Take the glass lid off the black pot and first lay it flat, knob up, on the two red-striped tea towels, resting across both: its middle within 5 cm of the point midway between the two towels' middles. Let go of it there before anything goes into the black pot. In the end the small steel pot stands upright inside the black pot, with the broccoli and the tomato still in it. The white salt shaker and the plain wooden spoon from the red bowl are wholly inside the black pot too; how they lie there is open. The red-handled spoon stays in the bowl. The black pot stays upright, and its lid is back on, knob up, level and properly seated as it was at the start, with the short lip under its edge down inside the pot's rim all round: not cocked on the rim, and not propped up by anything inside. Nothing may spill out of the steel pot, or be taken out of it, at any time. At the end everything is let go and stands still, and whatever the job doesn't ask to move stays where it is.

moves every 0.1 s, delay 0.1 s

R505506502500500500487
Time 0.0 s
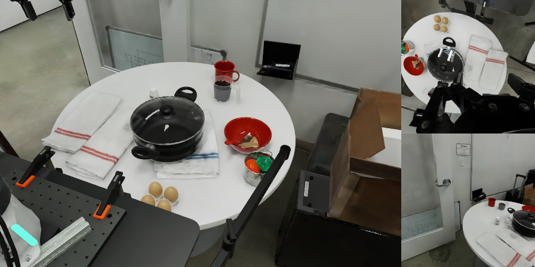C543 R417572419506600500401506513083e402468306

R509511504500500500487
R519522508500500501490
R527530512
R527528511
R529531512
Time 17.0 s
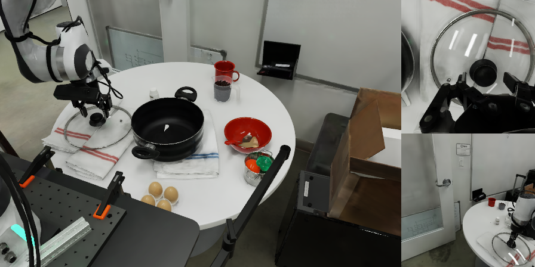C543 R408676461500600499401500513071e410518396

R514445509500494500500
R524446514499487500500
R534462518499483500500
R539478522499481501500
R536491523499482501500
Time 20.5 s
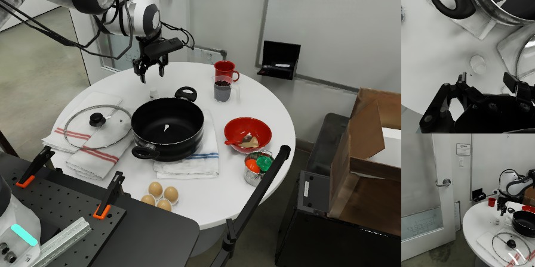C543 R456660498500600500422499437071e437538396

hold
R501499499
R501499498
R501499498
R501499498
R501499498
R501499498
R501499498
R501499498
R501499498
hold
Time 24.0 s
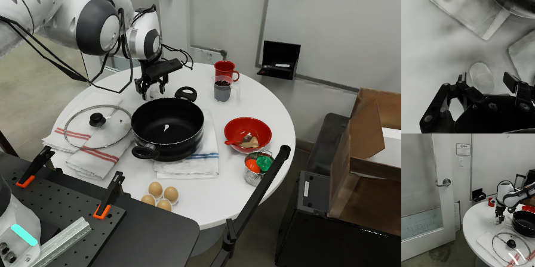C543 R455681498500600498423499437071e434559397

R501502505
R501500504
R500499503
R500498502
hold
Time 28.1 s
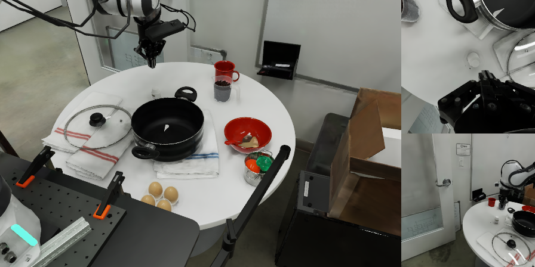C543 R456646498499600500427499432000e438527393

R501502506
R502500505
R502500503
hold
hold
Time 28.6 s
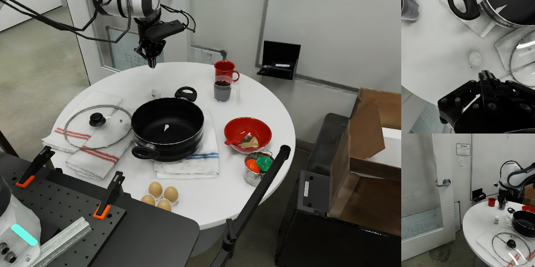C543 R456646500499600501426500433000e438529394

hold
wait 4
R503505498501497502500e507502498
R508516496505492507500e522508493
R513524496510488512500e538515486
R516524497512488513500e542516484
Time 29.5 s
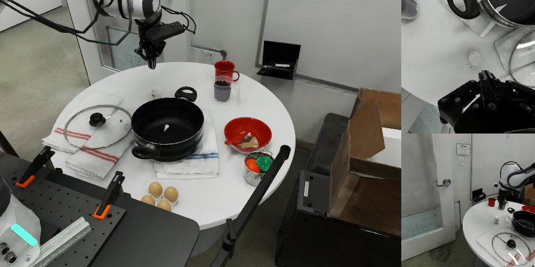C543 R457648500496600501428498431000e439531394

R514517498510491509500e533511486
R506508499507494505500
R496500503505495502500
R490496505504496500500
R491496504503496500500
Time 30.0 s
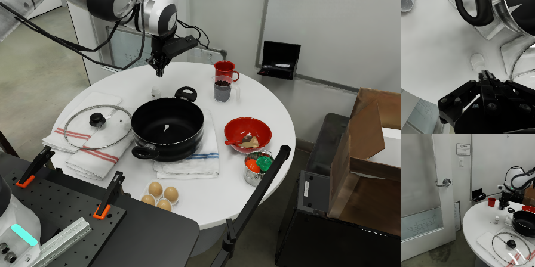C543 R462654498486599508432497427000e449535390

R494497502503497499500
R497499499502497499500
R500499497
R501498496
R502496496
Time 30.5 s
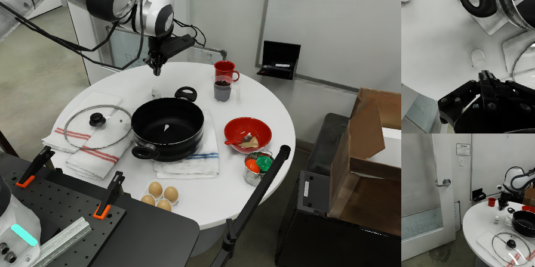C543 R460654500487599511435499424000e448535390

R502496497
R501496498
R500498499
hold
hold
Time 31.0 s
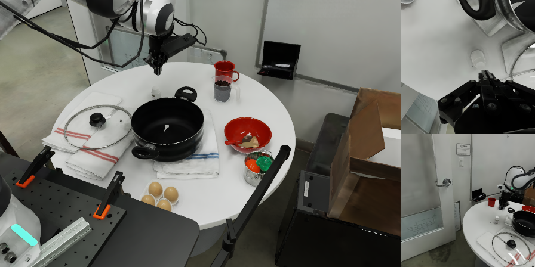C543 R461653499487599511435499424000e449534390

hold
hold
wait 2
R499507501500501500540
R498513502500501500540
R497519503500501500540
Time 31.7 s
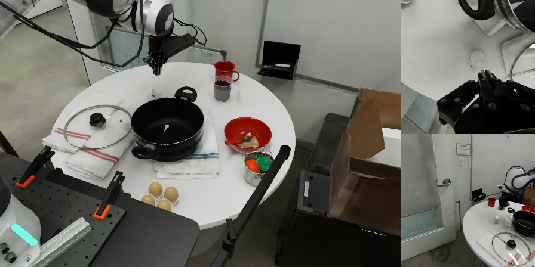C543 R460653499487599510435499424007e449534390

R497525505500501500540
R498528507501501500540
R499529510501501500540
R499535513501501499534
R499540515502500499525
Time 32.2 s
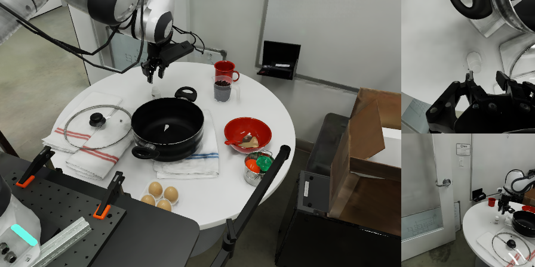C543 R458660497485598509435497424050e449538391

R499543515502500498516
R501543515502500498507
R502538515502500497500
R504533515502500497500
R505527514502500497500
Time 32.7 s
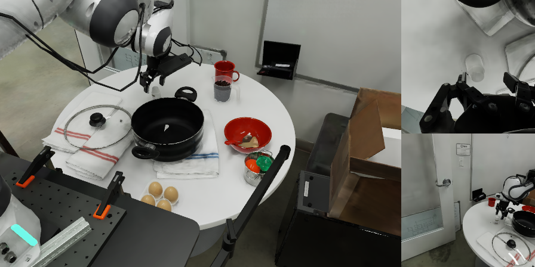C543 R456672498484598509435496424071e447549392

R505520512502500497500
R506517511501500497500
R505515510
R505516509
R504517507
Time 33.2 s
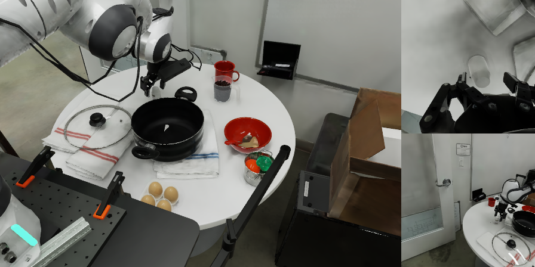C543 R456677501484598510434498425071e445555393

R503518506
R503516505
R503512505
R504509504
R504507504
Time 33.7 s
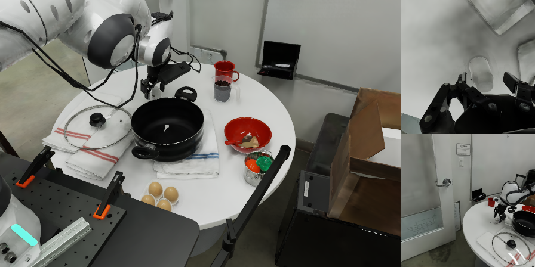C543 R455680501485598511434498425071e443560393

R504506503
R504505505
R505501506
R506498507
R505496505
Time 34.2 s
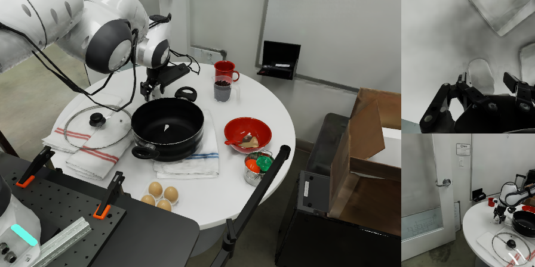C543 R455683501487599509435498424071e441563393

R504496503
R501497501
hold
R498500499
R498500498
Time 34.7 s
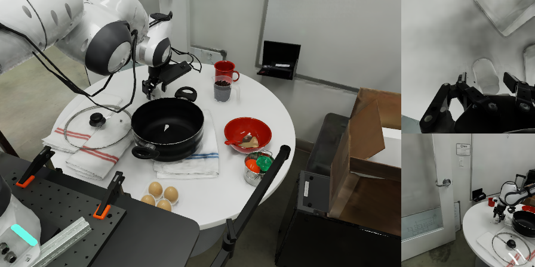C543 R457682503487599510435500424071e441564393

R498500498
R499500498
hold
hold
hold
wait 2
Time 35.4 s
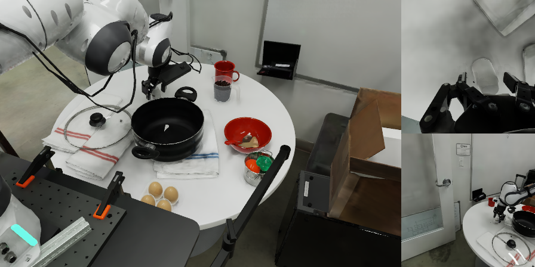C543 R456682502487599510434499425071e441564393

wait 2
R500498500
R500498501
R499498501
R499498501
R499498501501500500460
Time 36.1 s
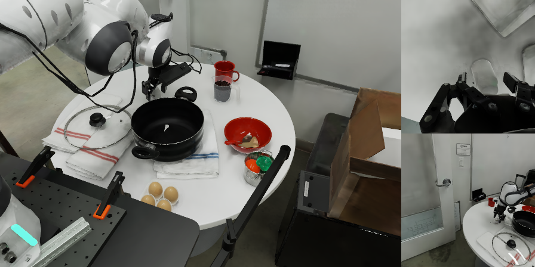C543 R457682502487599510434499425071e441563393

R500499501500500500460
R500499500500500500460
R500500500500500500460
R500500499500500500460
R500500500500500500460
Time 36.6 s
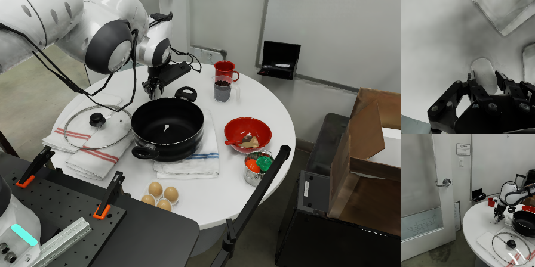C543 R456682502487599510435499424039e441563393

R500501500500500500462
R500501500500500500462
R500501500500500500462
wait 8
R501493499
R502486499
R503470497
R504456496
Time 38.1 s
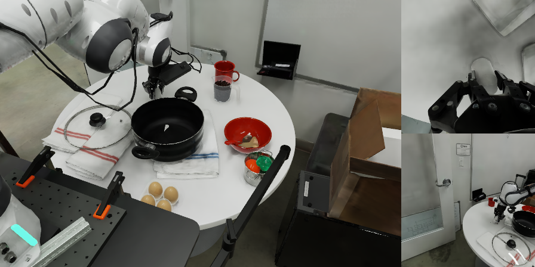C543 R457681502487599511435499424038e442561393

R505439493
R505428490
R504423485
R503421481
R500432463497500501490
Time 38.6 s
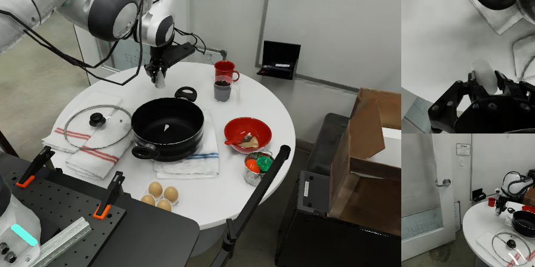C543 R461660503487598513435502424038e447543392

R497442448497498501490
R495464437497497501490
R493480434498496501490
R492491436498495500490
R491497439499495500490
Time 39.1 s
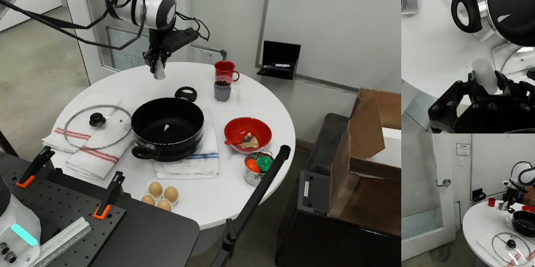C543 R462645489486598510437499422038e452521383

R491497443500494500490
R492496447500494499490
R494495447501494499490
R495494448501494499490
R495493450501494498490
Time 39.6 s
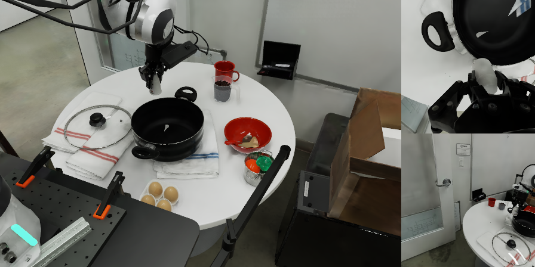C543 R461648469484598509441498419038e456510375

R496492464501495498490
R496492470501496498490
R496491475501496498490
R496492478501496498490
R497493480501496499490
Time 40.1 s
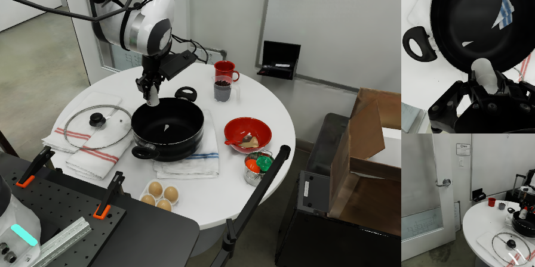C543 R460648455484598508445498417038e457504369

R498493484501496499490
R499492490501497499490
R500492492501497498490
R499492494501497498490
R499493493502497498490
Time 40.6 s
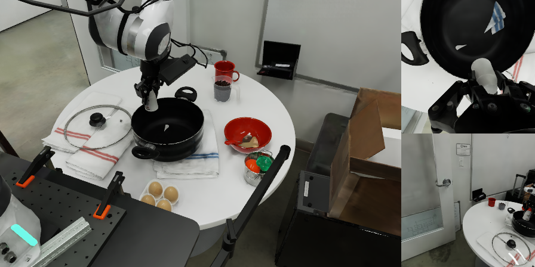C543 R460648449483598507446497416038e458502366

R499493493502497498490
R500493492502498499490
R500493495
R500493499
R500492502
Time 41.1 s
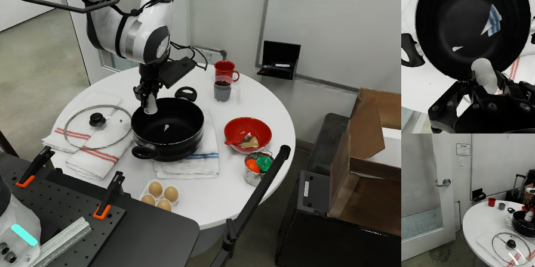C543 R460649446483598507447497415038e458501365

R499492503
R499492503
R500492503
R500493502
R501496501
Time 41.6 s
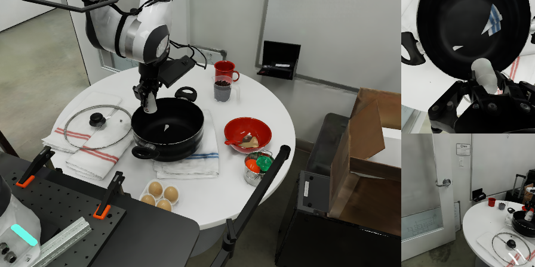C543 R460648446484598508448499415038e458500365

hold
hold
hold
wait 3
R499508501
R499514501
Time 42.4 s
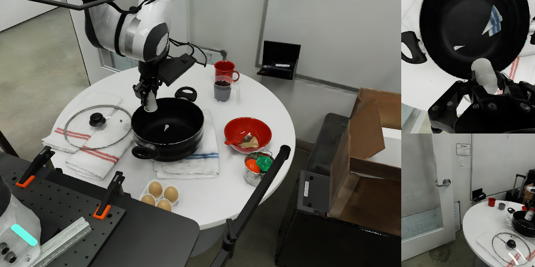C543 R460647446484598508449499414038e458500364

R499529501
R500543501
R501541502
R501547504
R503549507
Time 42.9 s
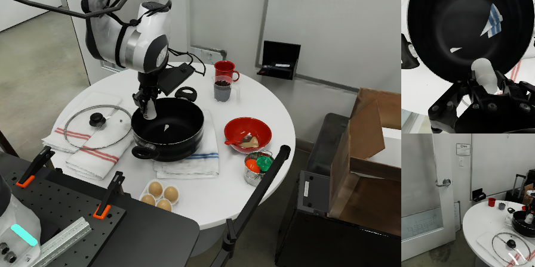C543 R459654444484598509448499414038e460504367

R504551508
R504541509
R504538509
R505534509
R506532508
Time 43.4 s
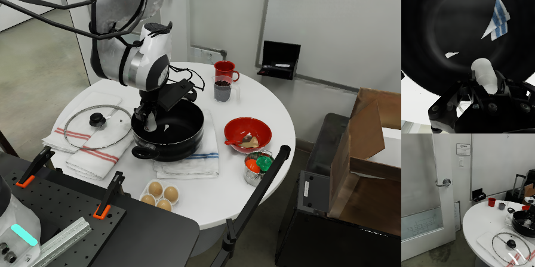C543 R458667444483598509448499414038e462514372

R506530507
R505528506
R505523506
R505521506
R505520506
